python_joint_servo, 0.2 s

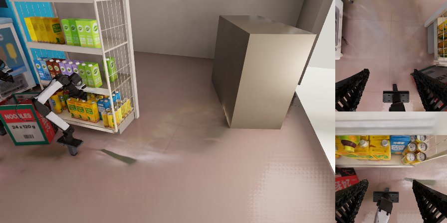R joints -22 63 92 -92 -11 -20, 193 -460 321, 48 1 -88, 0 -100 -2, 94. L joints 12 78 98 -83 6 11, 282 463 310, 45 -1 -89, -1 -100 0, 94. Camera -907 -1571 1074, 80 27 -53, 32 -95 0
right.servo_j([-0.391, 1.101, 1.610, -1.614, -0.194, -0.341])
right.gripper.move(0.094)
left.servo_j([0.203, 1.364, 1.713, -1.455, 0.101, 0.184])
left.gripper.move(0.094)

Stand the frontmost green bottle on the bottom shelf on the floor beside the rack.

right.servo_j([-0.313, 1.055, 1.550, -1.537, -0.166, -0.274])
right.gripper.move(0.089)
